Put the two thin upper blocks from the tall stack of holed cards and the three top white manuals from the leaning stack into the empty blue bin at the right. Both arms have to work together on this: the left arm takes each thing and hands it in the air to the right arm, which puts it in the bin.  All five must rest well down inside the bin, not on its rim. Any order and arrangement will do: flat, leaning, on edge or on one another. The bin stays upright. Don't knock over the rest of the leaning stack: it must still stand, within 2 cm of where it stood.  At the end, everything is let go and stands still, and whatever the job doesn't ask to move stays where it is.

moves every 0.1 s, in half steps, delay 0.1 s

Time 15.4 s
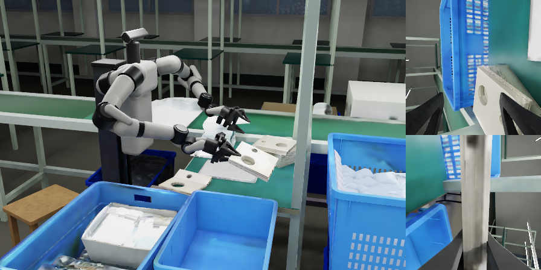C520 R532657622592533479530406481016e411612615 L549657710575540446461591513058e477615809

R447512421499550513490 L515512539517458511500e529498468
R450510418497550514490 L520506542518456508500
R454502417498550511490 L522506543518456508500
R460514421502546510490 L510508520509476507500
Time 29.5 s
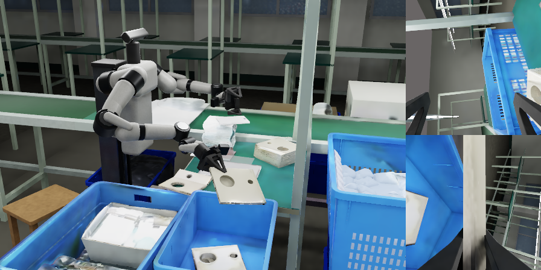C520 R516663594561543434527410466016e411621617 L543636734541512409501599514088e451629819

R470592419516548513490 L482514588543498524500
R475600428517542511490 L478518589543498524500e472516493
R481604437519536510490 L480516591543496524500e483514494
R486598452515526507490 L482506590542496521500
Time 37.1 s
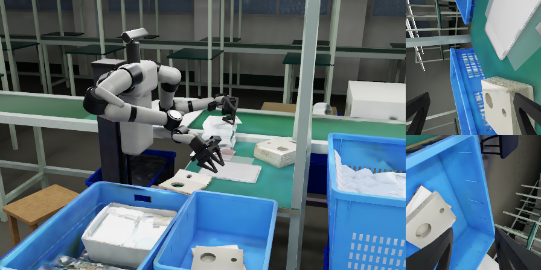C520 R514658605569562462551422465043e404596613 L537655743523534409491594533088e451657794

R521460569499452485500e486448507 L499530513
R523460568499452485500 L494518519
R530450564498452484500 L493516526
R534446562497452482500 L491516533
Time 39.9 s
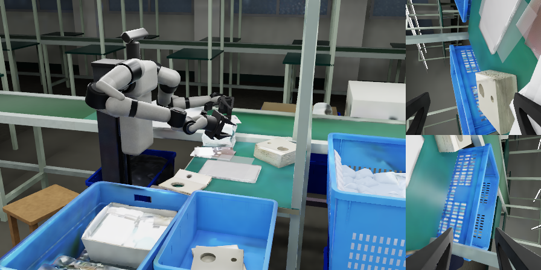C520 R528636645582538542538408509043e407593613 L532657756524532408492595531088e447652801

L487512535e488478526
L485516535506500504500
L485514535
L485514535
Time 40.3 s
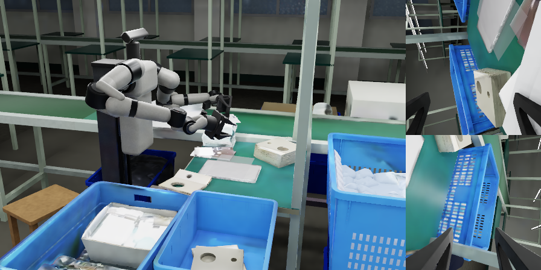C520 R528636645582538542538408509043e407593613 L530657762524532408492595531088e445649806

L487514535
L491490521510498505500
L496466508515498507500
L480458544521482509500
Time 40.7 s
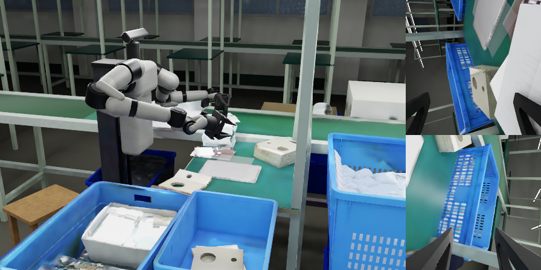C520 R528636645582538542538408509043e407593613 L529656768524536410490593535088e442645809

L463464589524464512500
L447484616521452518500
L443496611521454522500
L449480615521452518500
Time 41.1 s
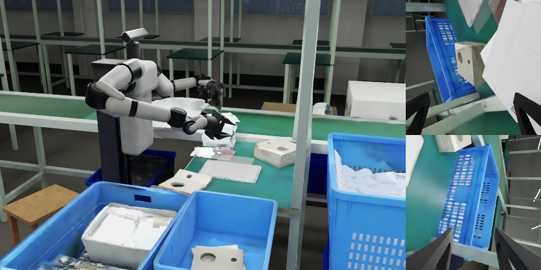C520 R528636645582538542538408509043e407593613 L523648786542553426472585545088e427639814

L451472616520452514500
L469484567509470507500
L488496519501490502500
L500502494
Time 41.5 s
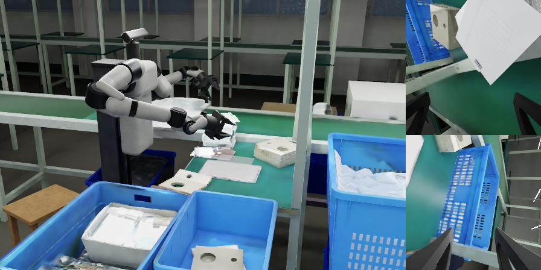C520 R528636645582538542538408509043e407593613 L515644804554564446454577545088e416640809

hold
hold
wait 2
L499530503484500485460
L496560508467500469460
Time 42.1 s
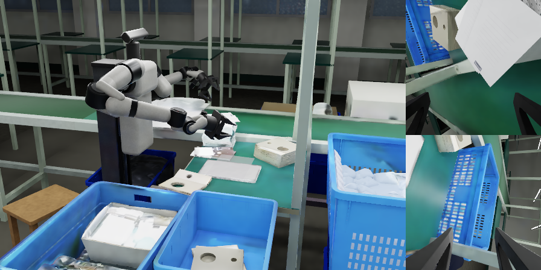C520 R528636645582538542538408509043e407593613 L515644803555562444456578544082e416642808

L492578520460496462464
L495566521461494457485e551580430
L503560507462496461500e545550455
L508560504463496465500
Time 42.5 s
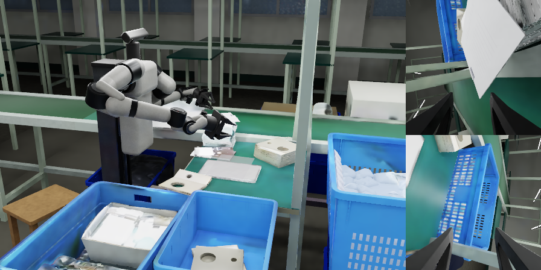C520 R528636645582538542538408509043e407593613 L513660805566531432477595521038e420654798

L512544485475500473500
L518538474478500476500
L523526459483500483500
L526504450492502490500
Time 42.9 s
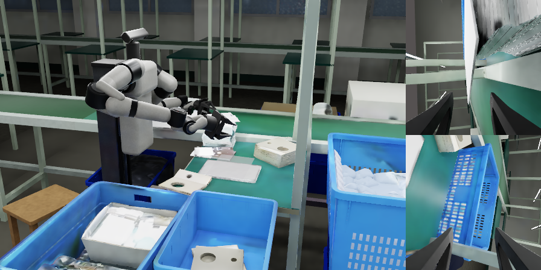C520 R528636645582538542538408509043e407593613 L516668802570510430492599506038e424657794

L519492471e485496506
L510496492e482490515
L496506501
L497506503
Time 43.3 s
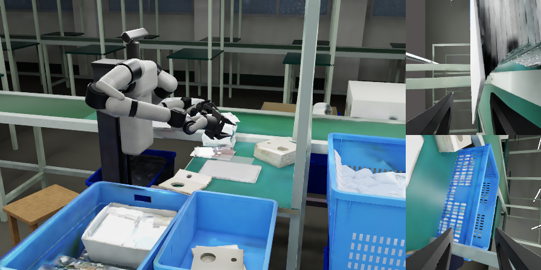C520 R528636645582538542538408509043e407593613 L519667796570506429496600504038e423658793

L499504503
hold
hold
hold
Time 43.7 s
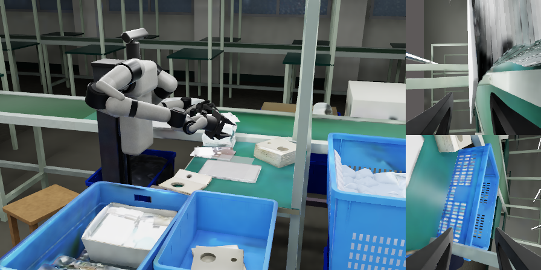C520 R528636645582538542538408509043e407593613 L519668797570507429495600505038e423658793

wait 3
R502498506504498499500 L500500500498500501461
R505496509506496500500 L500500500498500501461
R506496511509494501500 L500500500500500500475
R504496511509494501500 L502498499500500500495
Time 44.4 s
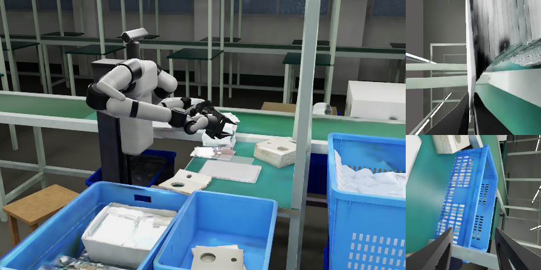C520 R529636646582537544537408508043e407594613 L519668797570506429495600504003e423658794

R504498511509494501500 L505464496503502501500e475472535
R503498514509494501500 L508430493503506503500e465450560
R504498511510494503500 L519410471509518507500
R502498512510494503500 L535410457512524510499
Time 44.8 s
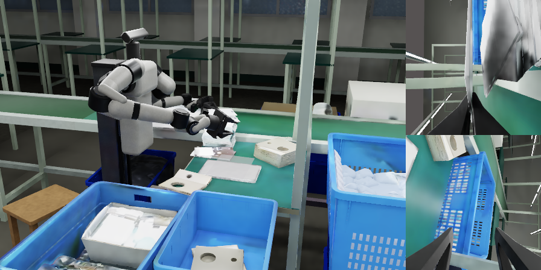C520 R530635648580535548537407505043e409596613 L520659796569508428494600505001e420652800

R504498511509494501500 L550420428514532510499
R503498514509494501500 L557432413512536510499e577450552
R505498513510494503500 L560452392511536511499e591468532
R505498513510494503500 L564456386507534506499
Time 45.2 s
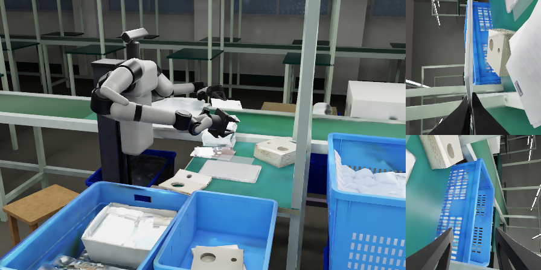C520 R531634650578532553537407502043e410598613 L530645783552519417487598515001e429639814

R504496511509494501500 L564458380506532504499
R502494512509494501500 L564458380508532504499
R502496512509494501500 L558460376504530505499e615442506
R504496511509494501500 L556460375502528506499e617432499
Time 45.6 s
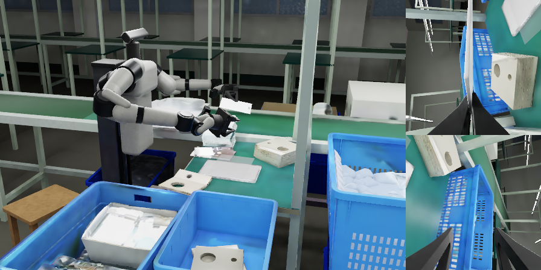C520 R532633651576530557538407498043e412600613 L542641760532525409485596521001e449631818

R505496513510494503500 L542462371498520505499
R505496513510494503500 L533464370496512506499
R503496514509494501500 L521476366493510509499
R504496511509494501500 L521482366493508509499
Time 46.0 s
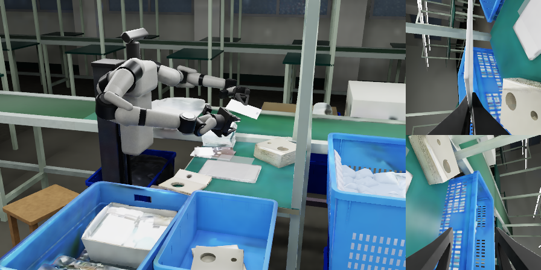C520 R533633653574528561538408495043e414603614 L549640735518526405477595521001e468620815

R504494511509494501500 L524464363487506505499
R504494511509494501500 L525462361486504507499
R503494514509494501500 L521478362487504511499
R505494513509494501500 L517484361487506511499
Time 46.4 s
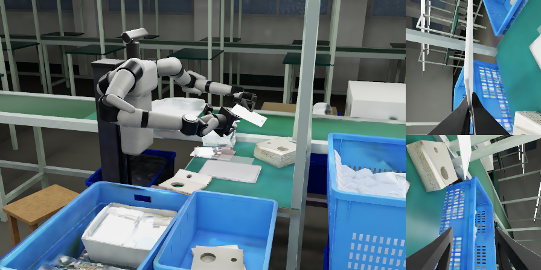C520 R534632655572525565539408492043e417605614 L553639708512521403469594517001e479625804

R523502528507496502500 L519482361485504512499
R541510542 L518482359486504514499
R547512551 L510482411492504507499e532508437
R543514548 L504482464e518492479
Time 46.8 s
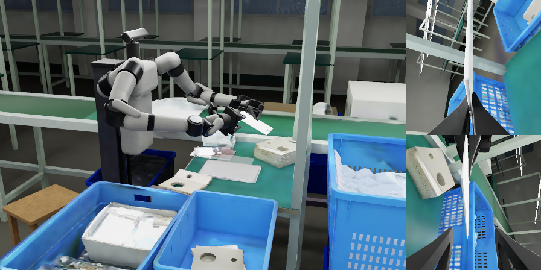C520 R539632661571522567539409489043e421610616 L555640683508516402459591511001e487634788

R533514537 L507484502
R523514532 L506492504
R511508517 L503494503
R503506507 L503492501
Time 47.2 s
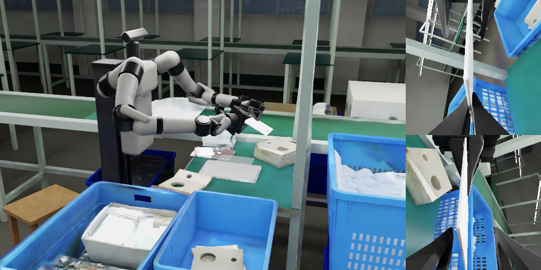C520 R546633667571521567538408488043e427615618 L555638680507515401460591511001e488634785

R499508503 L503494501
R499508503 L503494501
R497506503 L502496499
R499508503
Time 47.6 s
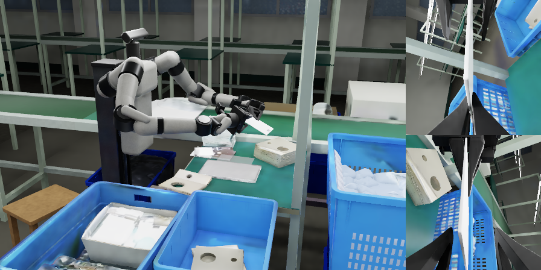C520 R546633667571521567539408488043e428615619 L556638680507515401460591511001e488634785

R499506503
hold
hold
hold
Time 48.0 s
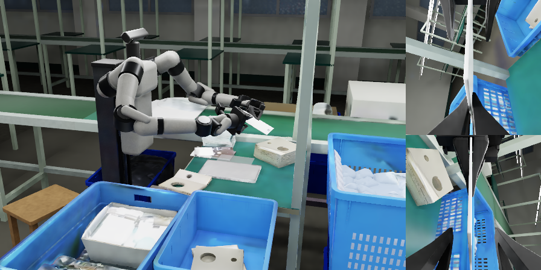C520 R546634667571522567539409489043e428615619 L556638680507515401460591511001e489634785

hold
R500500500500498500460
R500500500500500500460
R500498500499500498471
R498498501499500498491
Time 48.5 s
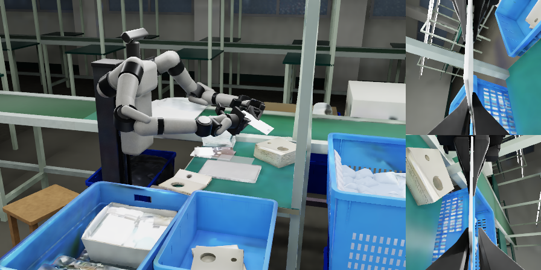C520 R546634667570523567540409489005e428615619 L556638681507515401460591511001e489634785

hold
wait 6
R501500497 L499502498500500500540
R500500494 L499500496500500500540
R478506457499508503499 L492496541499498498540
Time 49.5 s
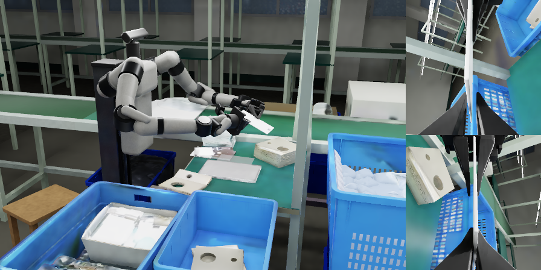C520 R546635667571523567539409490001e427614618 L556637681507515401460591510020e488633787

R456510422497514503499 L487490586500496494540
R450522399494526507499 L483496621500492487540
R458524398495534508499 L475506627503488484532
R463528411493542509499 L460512628504486482516
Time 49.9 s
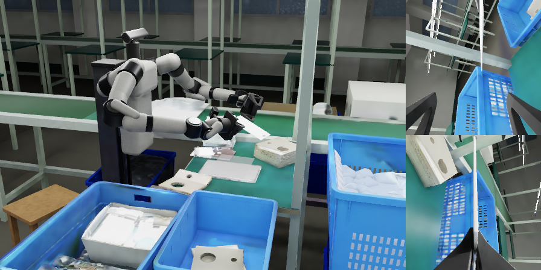C520 R539637654577526558539409488001e418608615 L554634697513514402467594509078e482629798

R468534414489550511499 L457516631504484477506
R466542419490552512499 L455526632505484479500
R466540419490552512499 L451536627508486482500e396498560
R467536418490552512499 L442544624514486491500e365578527
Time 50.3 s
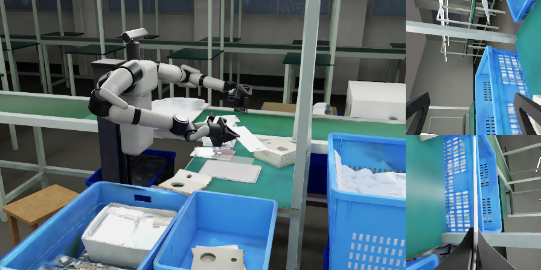C520 R533642637590533526539410482002e408599613 L550631724528511405486599507088e467620815

R467536423490552512499 L429548635516482498500e341616504
R469536422492552512499 L430548645521476509500e342600488
R467536423491552510499 L435540635523476517500
R467536423491552510499 L439526623528480517500
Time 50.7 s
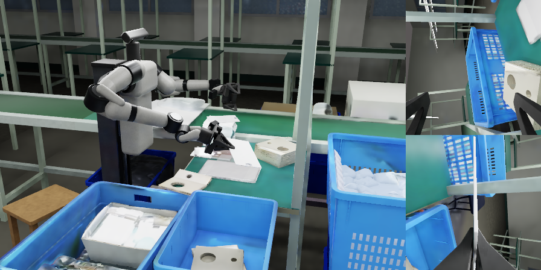C520 R527648621591540489537410475002e406596614 L539637750539525411486597521088e442634817

R467540429492550512499 L441524622528480517500e411526480
R471540434493550511499 L439530623529478521500e422526474
R470540432493550511499 L440524625529476519500
R472548429495550510499 L442516624530478517500
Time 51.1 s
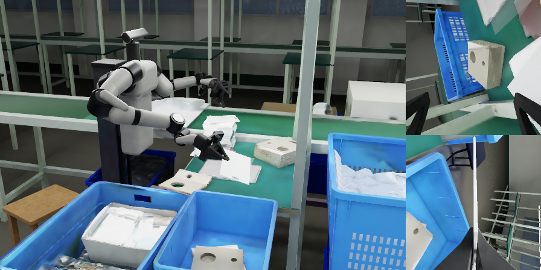C520 R521654606578543455532410470002e409601614 L528641774547549426471587539088e426638814

R471554428498550511499 L438526621530480519500e457514477
R478568429505546513499 L463514572517488511500
R482578430509544514499e534588522 L488500524503496501500
R484598429518542515499e536590527 L500494494e512524485
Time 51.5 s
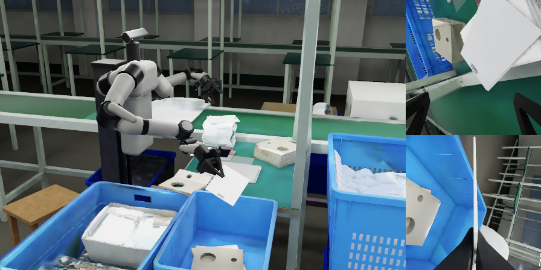C520 R515664590555547431527412462002e415613616 L518645794549565442457576548088e418640810

R484618435525540514499 L500494494e516530481
R485620444526536514499 L502492493
R492606450523530511499 L500492494
R501590461517522506499 L498498494
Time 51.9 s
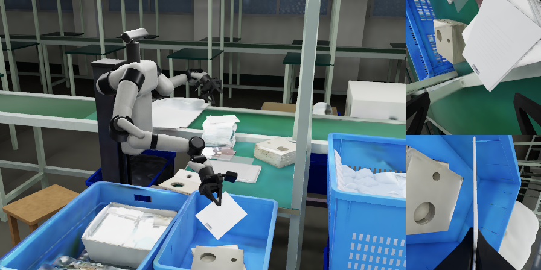C520 R511685576531561427523421443002e424627622 L519645794549564441458577548088e420643809

R504584471514516503499 Le508518486
R505578485509508501499 Le510520486
R504574492506504500499 L502496499
R502546499
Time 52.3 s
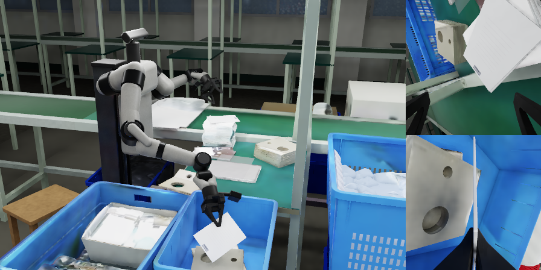C520 R511701569522566428519425437002e432633627 L518644793549564440458577549088e421644807

R498522505
R501504502
R504498500
hold
